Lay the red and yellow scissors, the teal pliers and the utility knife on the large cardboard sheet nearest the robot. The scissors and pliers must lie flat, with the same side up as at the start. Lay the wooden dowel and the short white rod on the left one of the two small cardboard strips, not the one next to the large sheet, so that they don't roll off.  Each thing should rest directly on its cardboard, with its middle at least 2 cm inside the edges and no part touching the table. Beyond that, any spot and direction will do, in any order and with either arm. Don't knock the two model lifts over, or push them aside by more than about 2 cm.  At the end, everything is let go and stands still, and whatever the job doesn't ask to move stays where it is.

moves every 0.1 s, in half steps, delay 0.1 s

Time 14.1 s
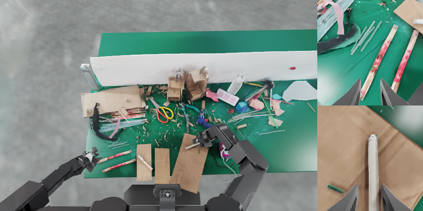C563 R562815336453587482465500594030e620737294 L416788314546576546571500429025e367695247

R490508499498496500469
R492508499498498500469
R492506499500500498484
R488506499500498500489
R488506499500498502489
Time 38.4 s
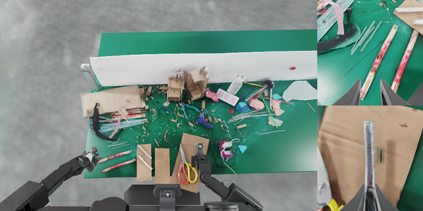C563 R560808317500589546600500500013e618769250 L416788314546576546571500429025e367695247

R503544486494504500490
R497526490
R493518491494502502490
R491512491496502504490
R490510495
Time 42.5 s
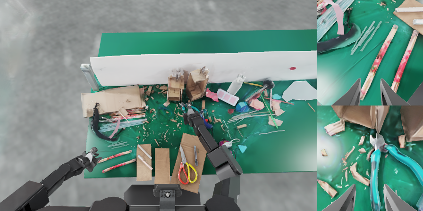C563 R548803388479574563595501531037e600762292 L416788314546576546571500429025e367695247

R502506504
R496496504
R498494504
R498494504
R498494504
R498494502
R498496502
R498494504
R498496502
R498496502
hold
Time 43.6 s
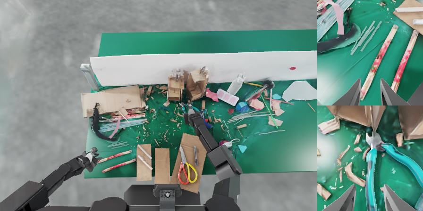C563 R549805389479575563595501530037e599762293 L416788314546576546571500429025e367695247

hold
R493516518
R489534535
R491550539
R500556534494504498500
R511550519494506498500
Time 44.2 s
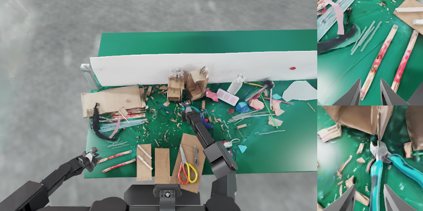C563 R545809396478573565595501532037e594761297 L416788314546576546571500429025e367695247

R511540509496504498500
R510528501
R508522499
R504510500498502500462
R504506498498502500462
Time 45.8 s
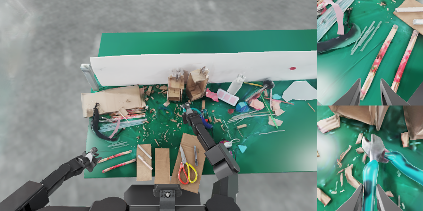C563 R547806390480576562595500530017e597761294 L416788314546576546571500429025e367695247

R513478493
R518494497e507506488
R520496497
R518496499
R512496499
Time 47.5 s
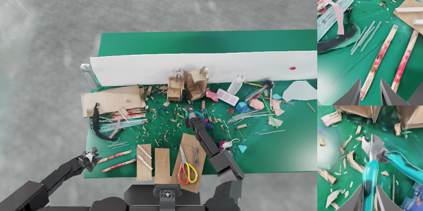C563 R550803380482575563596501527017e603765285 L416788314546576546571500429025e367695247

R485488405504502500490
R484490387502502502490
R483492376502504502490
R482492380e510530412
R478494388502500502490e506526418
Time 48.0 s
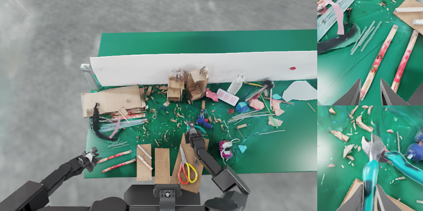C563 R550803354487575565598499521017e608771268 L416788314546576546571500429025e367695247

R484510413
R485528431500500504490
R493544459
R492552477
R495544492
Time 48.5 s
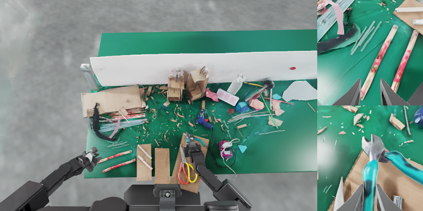C563 R549808337487574567598501518017e609776253 L416788314546576546571500429025e367695247

R492536493
R488522493
R487516491
R485512491
R485512491
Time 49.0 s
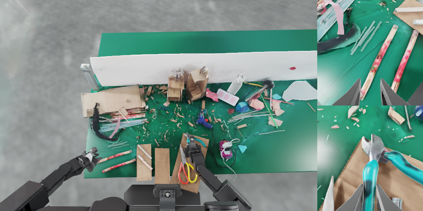C563 R550812338489574566598500517017e609776252 L416788314546576546571500429025e367695247

R486508493
R488504497
R492502499
R496500500
hold
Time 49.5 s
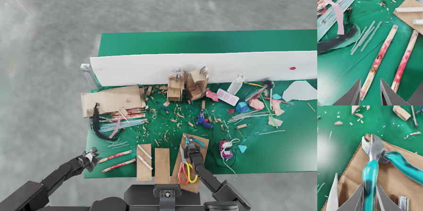C563 R548813337488575566598500518017e608776252 L416788314546576546571500429025e367695247

hold
hold
R498500500500500500514
R500500500500500500513
R500500500500500500511
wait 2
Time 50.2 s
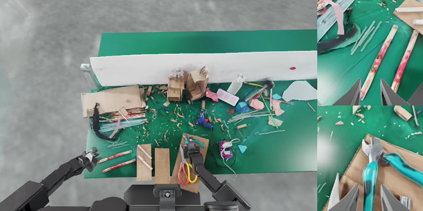C563 R548813337487575566598501518029e608777252 L416788314546576546571500429025e367695247

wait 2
R500488500502500500500
R500476500
R504450502506500500500
R508434505510500501500
R538422507510500501500
R572418509510500499500
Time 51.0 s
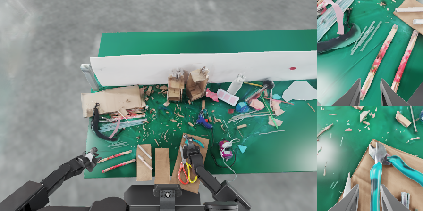C563 R546806335485573566598503519029e610775251 L416788314546576546571500429025e367695247

R607424516510502495500
R611436514508502495500
R601450511506502494500
R588462504504504494500
R566472501e534466472
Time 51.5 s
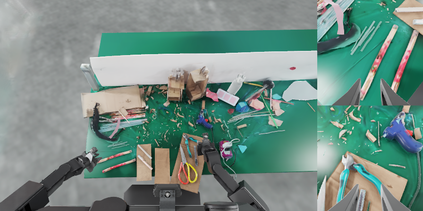C563 R566792338485570570598502519029e624763248 L416788314546576546571500429025e367695247

R552476502
R534486500
R524490500
R514494499
R512494499
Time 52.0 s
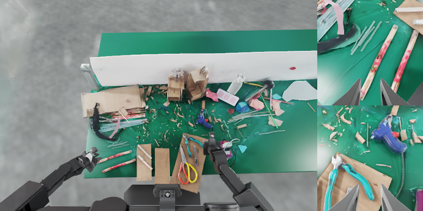C563 R573789338486570570598502518029e628759245 L416788314546576546571500429025e367695247

R512494499
R514494499
R512494501
R508498501
hold
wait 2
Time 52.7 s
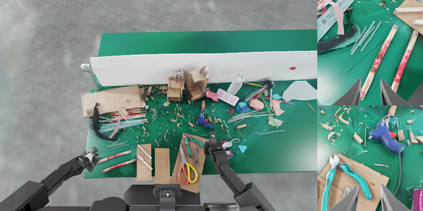C563 R574788338487570570598500518029e629759245 L416788314546576546571500429025e367695247

hold
hold
hold
hold
hold
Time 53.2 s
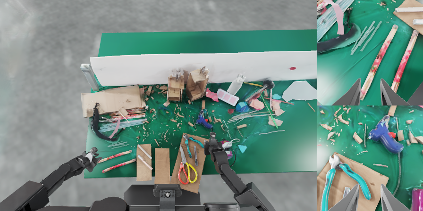C563 R574788338487570570598500518029e629759245 L416788314546576546571500429025e367695247

hold
hold
hold
hold
hold
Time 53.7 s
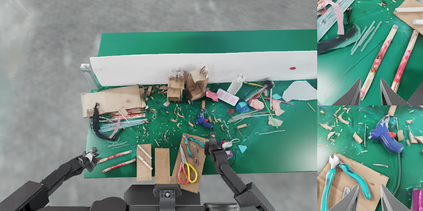C563 R574788338487570570598500518029e629758245 L416788314546576546571500429025e367695247

done
